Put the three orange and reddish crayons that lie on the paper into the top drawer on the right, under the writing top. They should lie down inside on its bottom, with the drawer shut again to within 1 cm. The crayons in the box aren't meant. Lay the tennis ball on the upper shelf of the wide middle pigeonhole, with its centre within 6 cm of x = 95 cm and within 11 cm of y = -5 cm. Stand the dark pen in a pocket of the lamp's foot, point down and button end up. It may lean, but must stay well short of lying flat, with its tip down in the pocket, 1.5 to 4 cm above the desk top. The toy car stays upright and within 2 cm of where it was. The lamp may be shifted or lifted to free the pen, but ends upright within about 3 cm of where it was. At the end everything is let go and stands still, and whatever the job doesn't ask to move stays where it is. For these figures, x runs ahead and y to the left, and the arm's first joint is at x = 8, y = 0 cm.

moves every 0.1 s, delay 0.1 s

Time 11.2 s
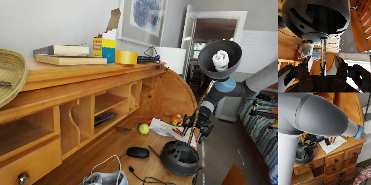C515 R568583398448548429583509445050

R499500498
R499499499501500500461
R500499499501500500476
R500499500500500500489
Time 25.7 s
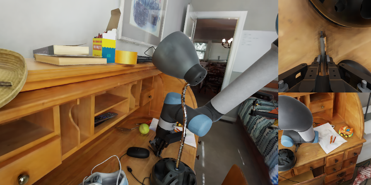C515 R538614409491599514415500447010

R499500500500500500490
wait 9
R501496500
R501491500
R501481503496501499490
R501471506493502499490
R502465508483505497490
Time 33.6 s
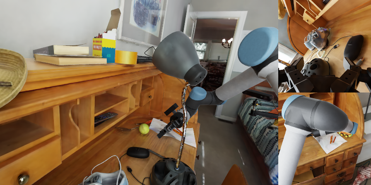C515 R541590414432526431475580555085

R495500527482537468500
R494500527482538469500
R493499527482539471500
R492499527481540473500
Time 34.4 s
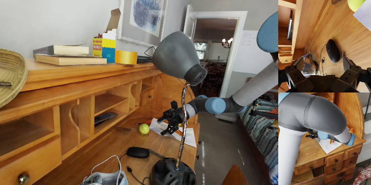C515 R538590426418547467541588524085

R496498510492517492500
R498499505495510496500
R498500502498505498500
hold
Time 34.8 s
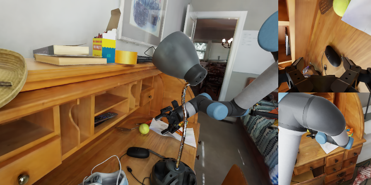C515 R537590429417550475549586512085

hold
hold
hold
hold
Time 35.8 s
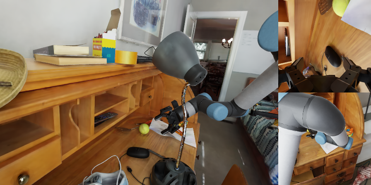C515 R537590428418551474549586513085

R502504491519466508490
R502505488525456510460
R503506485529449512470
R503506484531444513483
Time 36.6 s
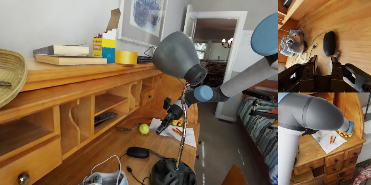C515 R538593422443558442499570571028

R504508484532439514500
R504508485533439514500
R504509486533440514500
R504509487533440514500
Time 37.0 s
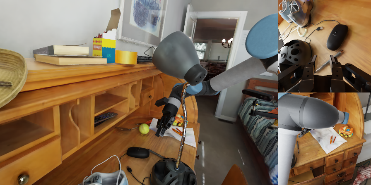C515 R539595417467570436453546575028

R504509488533440514500
R503507489533440514500
R503506489533440514500
R502506489533440514500
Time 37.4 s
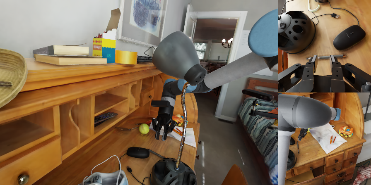C515 R540598414488584446416520551028

R502505489533440514500
R502505489533440514500
R501505489534440514500
R501505489534440514500
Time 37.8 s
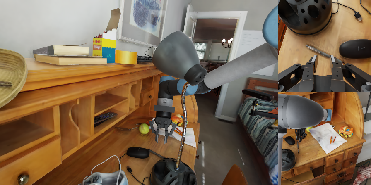C515 R541600411499595468400501506028

R500504489534440513500
R500504489533442513500
R500503489533443512500
R500502491527452511500
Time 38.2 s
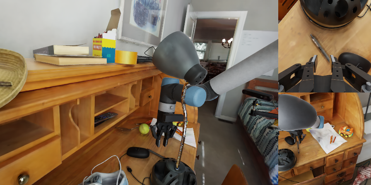C515 R541602408497600495410495456028

R500501492523461509500
R500499495515474506500
R500498497510485504500
R500498499505492502500
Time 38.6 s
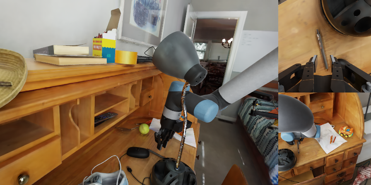C515 R541603406489599510428499430028

R500497500503496501500
R500497500
R499497501
R499498501
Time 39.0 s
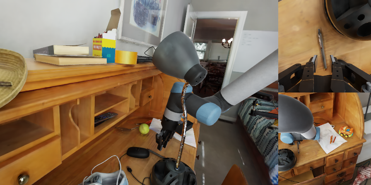C515 R541603406488599511431500428028

hold
hold
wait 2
R500505500500498500494
R500510501500495500494
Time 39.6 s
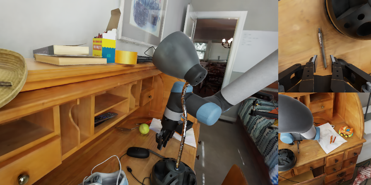C515 R541602406488599512431500428028

R500519502500491500494
R500527502499487500490
R500531502499487500500
R501532502499489500500
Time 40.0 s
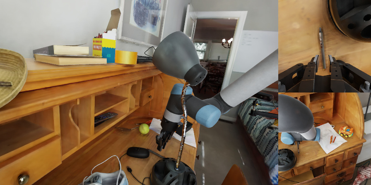C515 R541606407486598511437500422022

R501527501499492500500
R501522501499495500500
R501516500
R502511500
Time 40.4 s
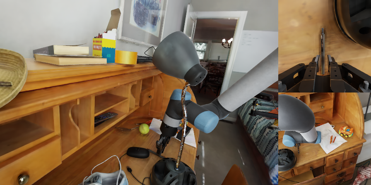C515 R541611407485598510442500418018

R502508499
R502506499
R502505499
R502505499
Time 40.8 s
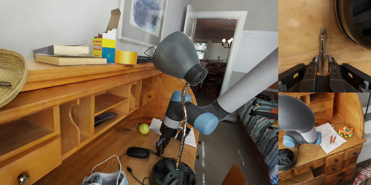C515 R541612407485598510443500418018

R501504499
R501503500
hold
hold
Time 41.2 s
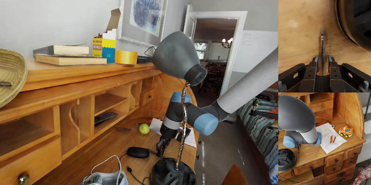C515 R541613407486599509443499418018

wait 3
R499500500
R499501500
hold
R500502500
R499502500
R499503500
R499503500
R500503500
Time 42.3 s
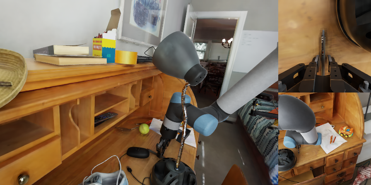C515 R541614407486599509443499418018

R500503500
R500503500
R500503500
R500503500
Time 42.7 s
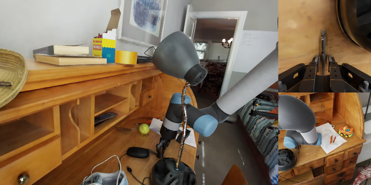C515 R541615407486599509443499418018

R500504500
R500500500
hold
R500499499
R501498499
R501498499
R501498499
R501497499
R501497499
R501497499500500500482
R500498500500500500482
R500498500500500500482
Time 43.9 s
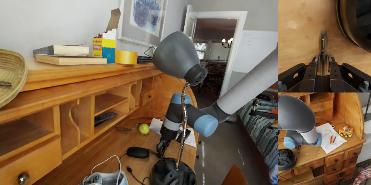C515 R541614407486599509443499418018

hold
R500500500500500500491
R500500500500500500491
R500500501500500500491
R500500501
R500500500
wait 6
R499495500
R499489500
R500478501496502498491
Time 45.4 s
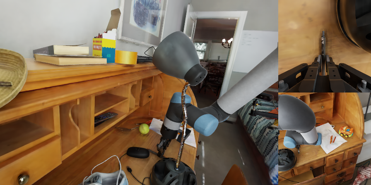C515 R542614407486599509443499418009

R500467501492504496491
R500461500483509492491
R501457498475513487491
R500457493467517484491
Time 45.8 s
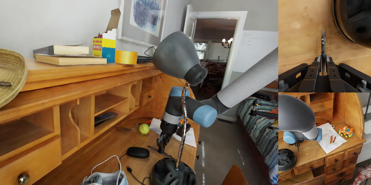C515 R541607407491600500439495421009

R500457488462520481491
R499457483459523480491
R499458479457524479491
R499460476456525479491
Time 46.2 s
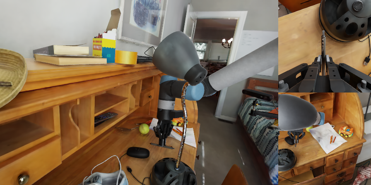C515 R541596404503595470425482436009

R498461474456526479491
R499462472456526479491
R499462472456527480491
R500463471456527480491
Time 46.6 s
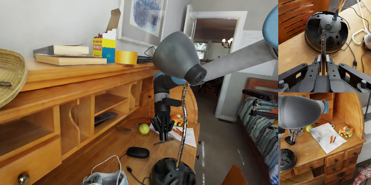C515 R541587398508577436410478462009

R501464471456528481491
R501466470456528481491
R502467470456528481491
R502475472460526483491
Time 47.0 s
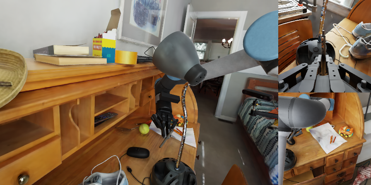C515 R541578390501547412402484491009

R502483474464523485491
R502500481473518489491
R501515487481512492491
R501530492488507495491
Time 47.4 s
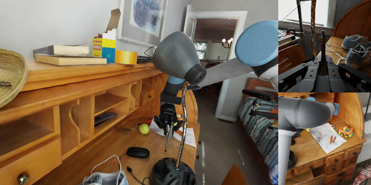C515 R542574384488523403401496512009

R501540496493504497491
R501546498496502498491
R501548499
R501542499
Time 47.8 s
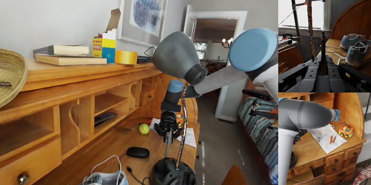C515 R542583383485518403401499515009

R501536499
R501525499
R501517499
R501511499
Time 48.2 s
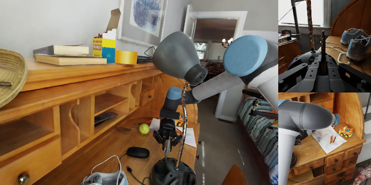C515 R542590383485518403401499515009

R501507499
R501504499
R500502500
hold
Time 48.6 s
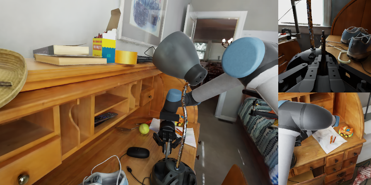C515 R542592383485517403401500515009

hold
hold
hold
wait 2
R500499500500500500531
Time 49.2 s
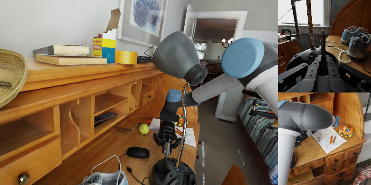C515 R542592383485517403401500515009

R500499500500500500531
R500499500500500500531
R500499500500500500531
R500499500500500500523
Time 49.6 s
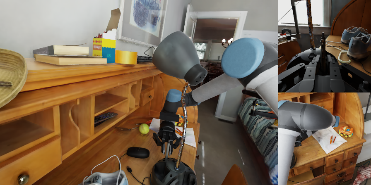C515 R542592383485517403401500515032

R500500500500500500508
hold
hold
hold
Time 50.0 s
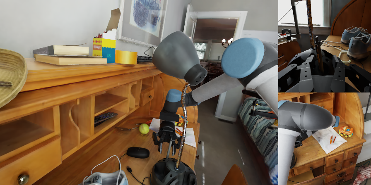C515 R542592383485517403401500515040

hold
hold
hold
hold
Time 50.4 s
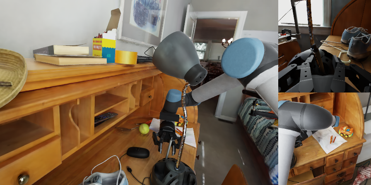C515 R542592383485517403401500515040

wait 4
R501499506
R502498511
R504495525
R507494537
R508493546503498502540
R509494552505497503540
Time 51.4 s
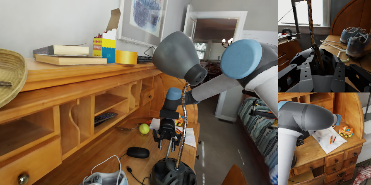C515 R543590390485517403401500515040

R508496550513492509540
R507499547519488513540
R505502542527484518534
R504505538532481521519
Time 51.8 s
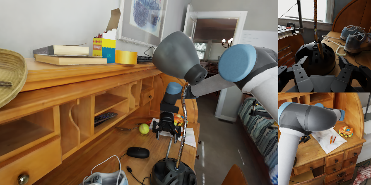C515 R544589402490528404401490508080

R502505537535479524505
R501504536537477525505
R499503536538476525500
R498503536539476525500
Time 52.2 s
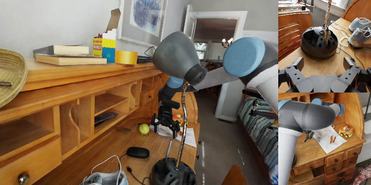C515 R545591411497553415405471485085

R496502537539475524500
R494502537539474523500
R491501539539473522500
R488500541539471521500
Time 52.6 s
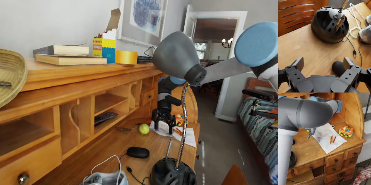C515 R544592420499578437419463455085

R485499543538470519500
R482498544538469518500
R478497546538468516500
R475496547538467515500
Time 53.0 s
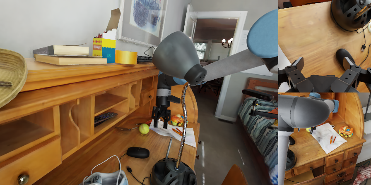C515 R540592431497593464440470426085

R473496548538466513500
R471496549538465512500
R470495549537466511500
R469495548535467510500
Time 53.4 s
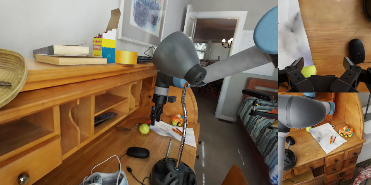C515 R533591443491599494466491406085

R473495540529472508500
R478497532524477506500
R486500521516485504500
R492502512509491502500
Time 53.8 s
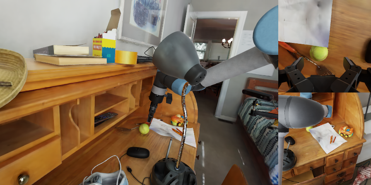C515 R527589453483597515488513402085

R496504505505495501500
R498505501502497500500
R499505499
R500506498
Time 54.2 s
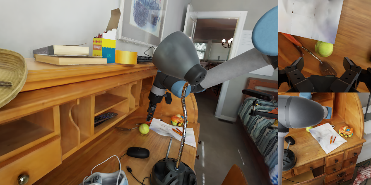C515 R525589454481596519492517402085

R500505498
R500504498
R500503499
hold
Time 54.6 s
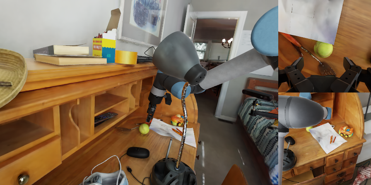C515 R525590454481596518492517402085

hold
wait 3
R499507502
R498515504
R495534508
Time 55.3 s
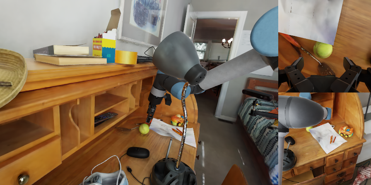C515 R525591454481597518492517402085

R493550512
R491557513
R490559514
R492547511
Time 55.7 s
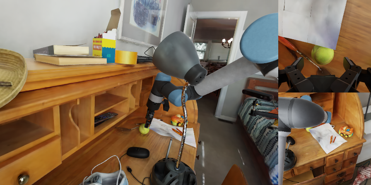C515 R524603456482597518492517402085

R493535509
R495521506500501500460
R497512504500501500460
R498505502500501500460
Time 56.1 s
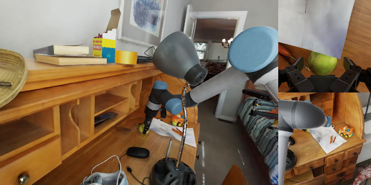C515 R523612458482597518492516402085

R499502502
R499500501500500501460
R499500501500500501460
R499500501500500501460
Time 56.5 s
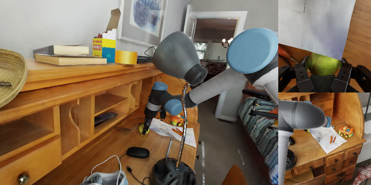C515 R522612458482597518492516402060

R499500501500500500460
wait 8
R500495500
R500489500
R499476499500500502490
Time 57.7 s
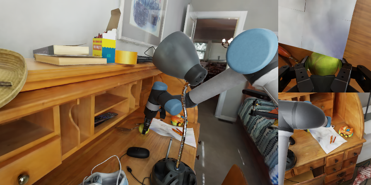C515 R522612458482597517492516402060

R497463498500500503490
R494448489501499511490
R491438479500498519490
R487431465500497530490
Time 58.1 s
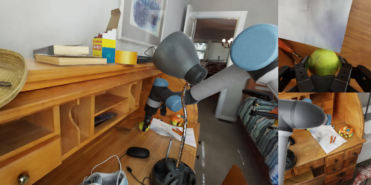C515 R521604457477596517491516402060

R483427454500496539490
R479424446499495546490
R477422441499494550490
R475420438499494551490
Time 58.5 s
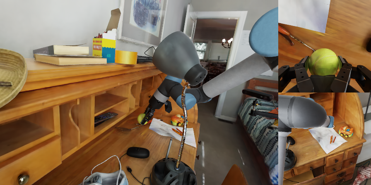C515 R517588446447584515490511401060

R475419436499493552490
R474418435499493552490
R473418435499493553490
R472421437499492551490
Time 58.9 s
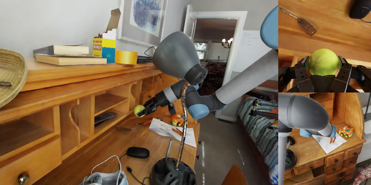C515 R510569432416553511490505401060

R470425439499492550490
R474440449499493541490
R477452457499493533490
R484469470499495522490
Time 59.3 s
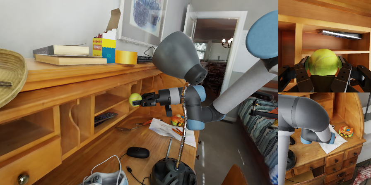C515 R502552419402517506494501400060

R490481481500496514490
R495490489500498508490
R498495494500499504490
R499497496
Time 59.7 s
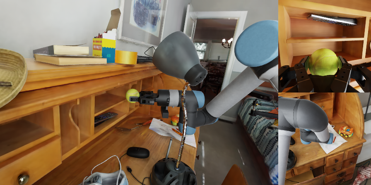C515 R500548415400506503497500400060

R499498497
R500498498
hold
hold
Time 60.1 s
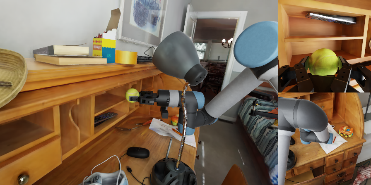C515 R500547414400505503497500400060

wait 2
R496501500
R491501500
R480502500
R469504501
R457505502
